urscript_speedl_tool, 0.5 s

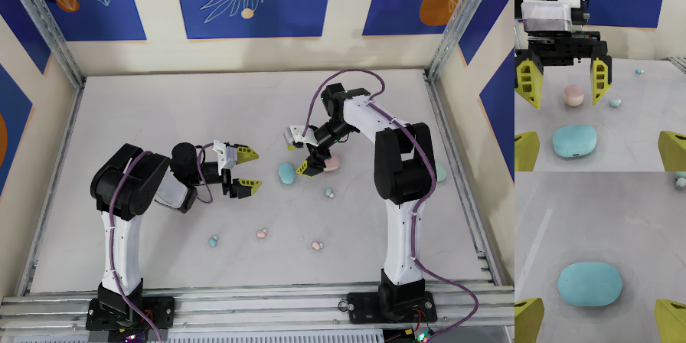R 91 892 561, -67 73 -17, -26 -1 97, 73. L -15 854 505, 100 3 9, 9 -4 -100, 76. Camera 959, -1 86 51, 100 2 0

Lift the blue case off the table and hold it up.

speedl(in_tool([-0.007, 0.002, 0.013, 0.00, 0.00, 0.00]), a=5) # right
rq_move(51) # right
speedl(in_tool([0.000, 0.000, 0.000, 0.00, 0.00, 0.00]), a=5) # left
rq_move(49) # left
